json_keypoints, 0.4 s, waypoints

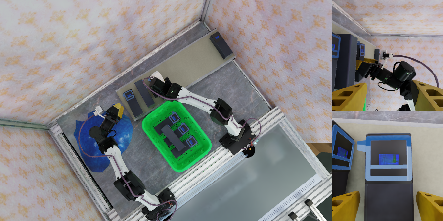R 505 -145 92, 49 -4 -87, -8 -100 0, 66. L 531 97 220, 31 -95 -5, 3 -4 100, 53. Camera 241 35 1424, 10 -9 -99, -66 -75 0
{"right": {"points": [445.6, -140.9, 196.7, 508.1, -102.3, 92.5, 501.0, -188.2, 92.1]}, "left": {"points": [493.9, 211.3, 225.6, 531.7, 95.7, 256.6, 529.3, 98.5, 183.6]}}

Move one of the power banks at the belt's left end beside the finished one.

{"right": {"points": [443.6, -142.6, 185.9, 505.1, -104.9, 80.9, 498.1, -189.9, 81.0]}, "left": {"points": [493.0, 211.2, 225.7, 531.6, 96.1, 256.7, 529.1, 98.6, 184.3]}}
